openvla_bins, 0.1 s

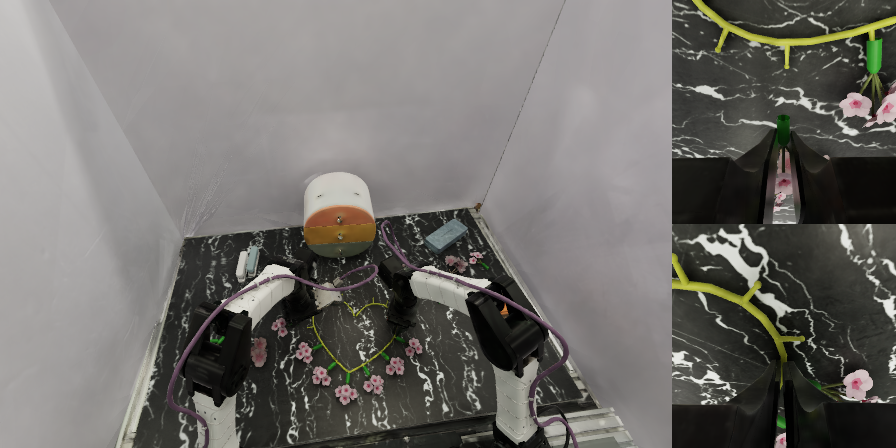R 176 300 922, 8 59 80, 92 27 -29, 5. L -115 274 895, 13 66 74, 32 68 -66, 9. Camera 892, -3 -70 -72

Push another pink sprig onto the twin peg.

128 128 128 128 128 128 0 128 132 132 127 128 127 0
